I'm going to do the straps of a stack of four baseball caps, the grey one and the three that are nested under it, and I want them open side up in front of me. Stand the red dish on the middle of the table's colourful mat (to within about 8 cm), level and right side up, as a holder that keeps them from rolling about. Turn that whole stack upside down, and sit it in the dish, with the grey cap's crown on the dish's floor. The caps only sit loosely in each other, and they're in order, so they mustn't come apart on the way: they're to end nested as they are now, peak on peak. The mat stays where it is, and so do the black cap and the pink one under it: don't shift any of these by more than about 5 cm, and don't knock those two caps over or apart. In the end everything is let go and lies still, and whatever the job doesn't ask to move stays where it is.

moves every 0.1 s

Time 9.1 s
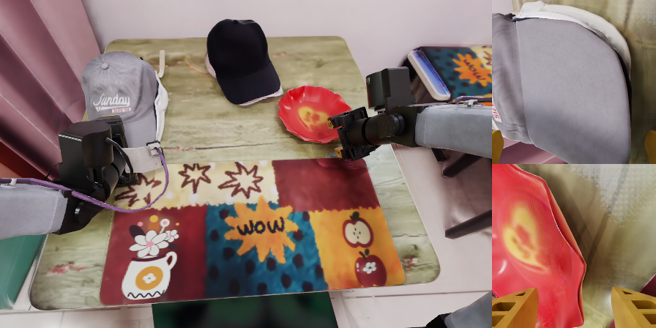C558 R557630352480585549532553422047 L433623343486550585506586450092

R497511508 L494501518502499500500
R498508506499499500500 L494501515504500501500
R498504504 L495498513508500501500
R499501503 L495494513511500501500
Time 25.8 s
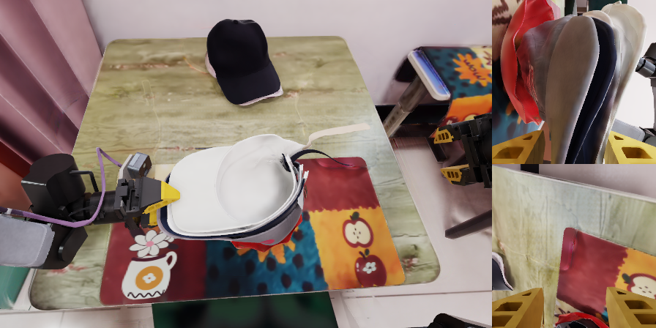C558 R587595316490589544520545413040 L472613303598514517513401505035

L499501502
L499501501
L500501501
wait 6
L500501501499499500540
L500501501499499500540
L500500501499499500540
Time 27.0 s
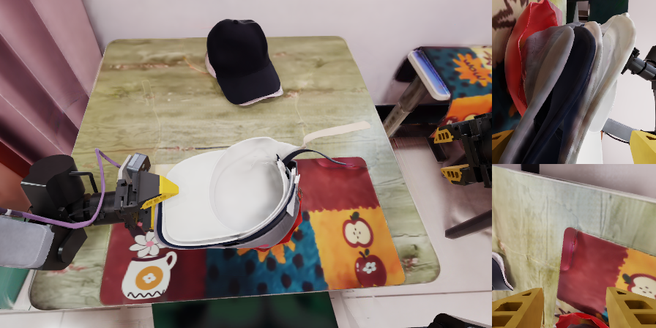C558 R587595317490589544520545413040 L472614303597515519514401506074

L500499500500500500521
L500499499500501499516
L500498499500501499507
hold
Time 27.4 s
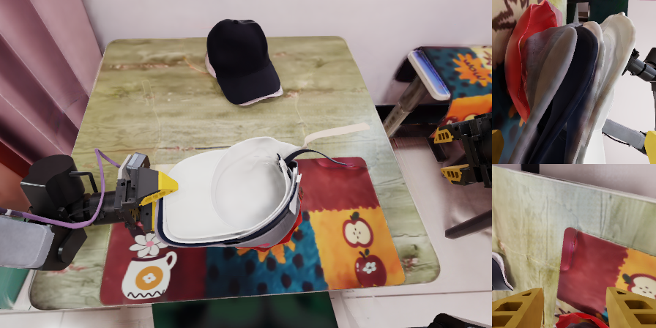C558 R587595317490589544520545413040 L472614303597514519513401506092

hold
hold
L494499499500498500500
L488499499500495501500
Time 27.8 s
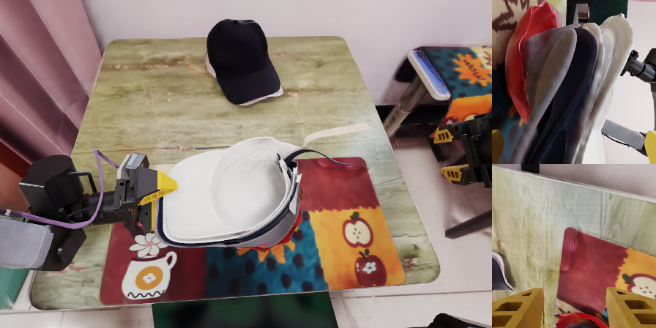C558 R587595317490589544520545413040 L471614303597514520513401507092

L475497499500490501500
L467493499501485502500
L462492500501482503500
L462494500500482503500
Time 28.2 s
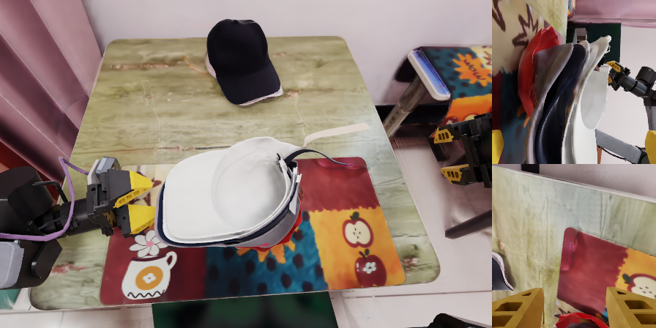C558 R587595317490589544520545413040 L460611303592515536512401508092

L470492505498484504500
L478491509496486504500
L487486512495488505500
L489484517494489505500
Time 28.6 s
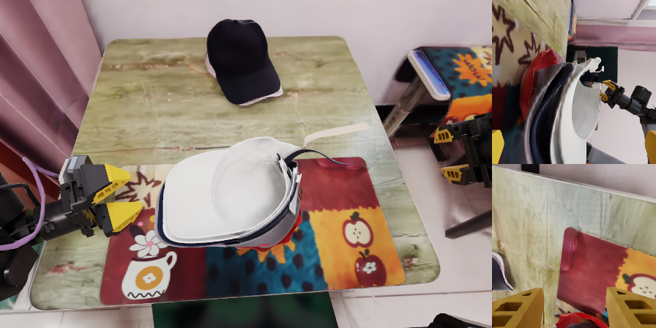C558 R587595317490589544520545413040 L453607305586517548514402511092

L489480522495489506500
L489478523495489506500
L489479522494488506500
L490479520494488505500
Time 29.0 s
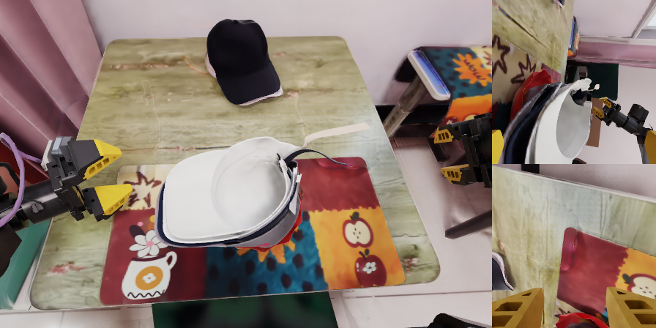C558 R587595317490589544520545413040 L451600310581521555516402514092

L492483517494490505500
L494486514495492504500
L496491509496495503500
L498493505497497502500
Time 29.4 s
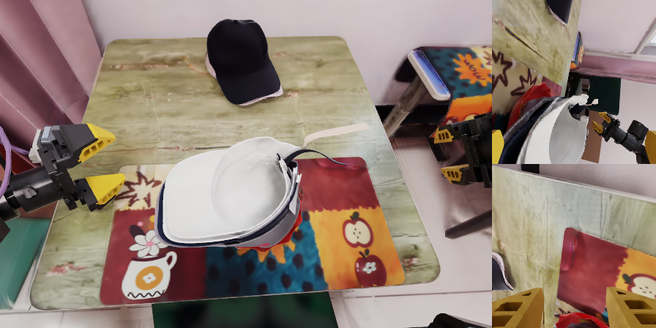C558 R587595317490589544520545413040 L448597314575527560518404520092

L500493503
L500491503
L500490503
L500489504
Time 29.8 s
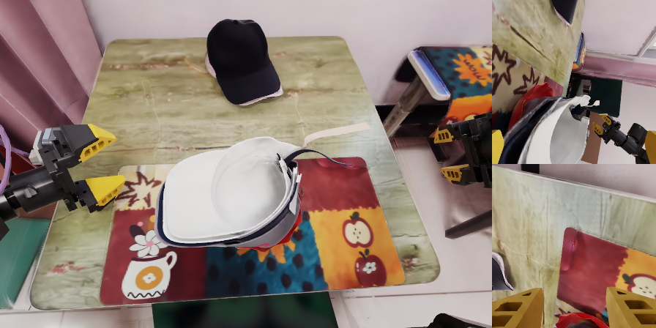C558 R587595317490589544520545413040 L447597315574528561518404522092

L501490503503499502500
L501494501
L502499500
hold
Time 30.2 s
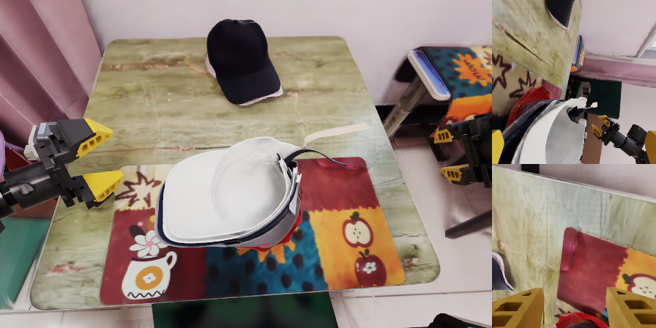C558 R587595317490589544520545413040 L447595315573528562519404521092

hold
hold
hold
hold
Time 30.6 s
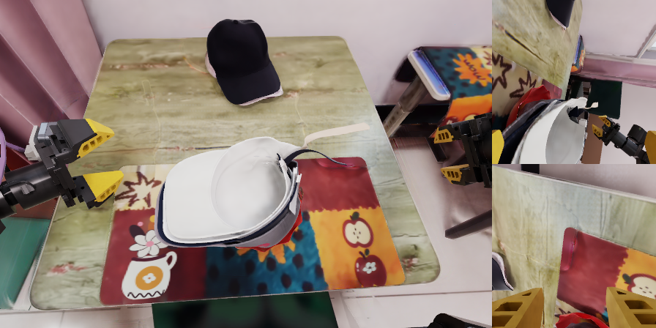C558 R587595317490589544520545413040 L447595315573528562519404521092

hold
hold
hold
hold
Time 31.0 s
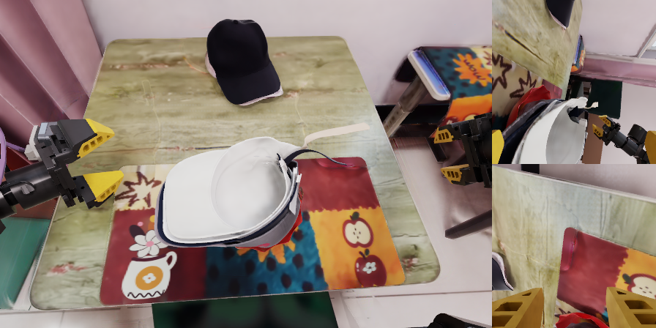C558 R587595317490589544520545413040 L448595315573528562520404521092

hold
hold
hold
hold
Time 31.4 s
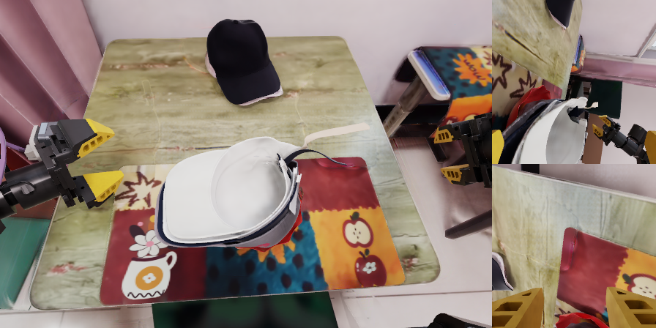C558 R587595317490589544520545413040 L448595315573528562520404521092

done
